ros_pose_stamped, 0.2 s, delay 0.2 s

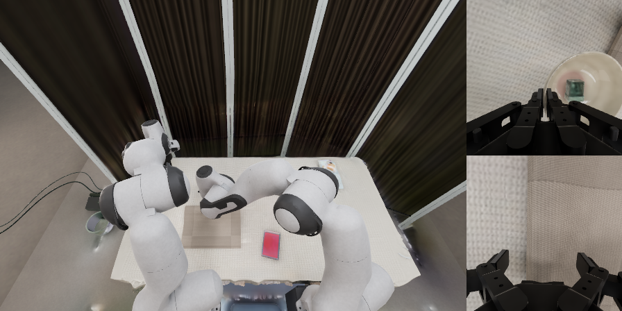R 418 202 54, -1 -2 -100, -100 1 1, 85. L 581 432 146, -13 -6 -99, -91 -39 15, 4. Camera -63 73 1067, 64 2 -77, -1 -100 -3
right_pose: {position: {x: 0.4177, y: 0.2017, z: 0.0538}, orientation: {x: 0.705, y: -0.709, z: 0.003, w: 0.010}}
right_gripper: {position: 0.0850}
left_pose: {position: {x: 0.5812, y: 0.4319, z: 0.1465}, orientation: {x: 0.833, y: -0.548, z: -0.038, w: 0.063}}
left_gripper: {position: 0.0043}

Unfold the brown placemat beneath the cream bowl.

right_pose: {position: {x: 0.4169, y: 0.2086, z: 0.0266}, orientation: {x: 0.704, y: -0.710, z: 0.001, w: 0.002}}
right_gripper: {position: 0.0262}
left_pose: {position: {x: 0.5813, y: 0.4319, z: 0.1465}, orientation: {x: 0.834, y: -0.548, z: -0.038, w: 0.062}}
left_gripper: {position: 0.0002}
